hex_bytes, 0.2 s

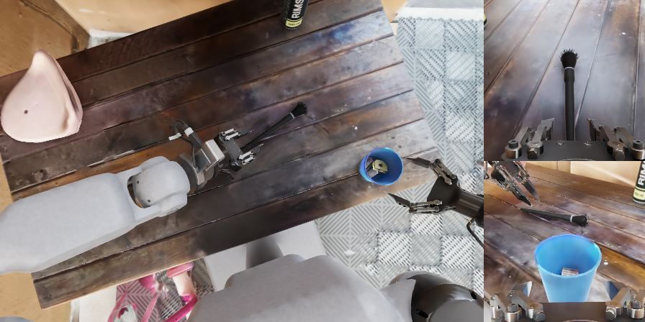R 337 724 31, -74 52 42, 50 1 87, 87. L 16 755 122, 58 71 40, 56 0 -83, 40. Camera 800, -2 100 9, 100 2 0

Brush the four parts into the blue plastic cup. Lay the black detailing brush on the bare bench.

8027F76F38047FD8020157F780C6FA8008008008D4
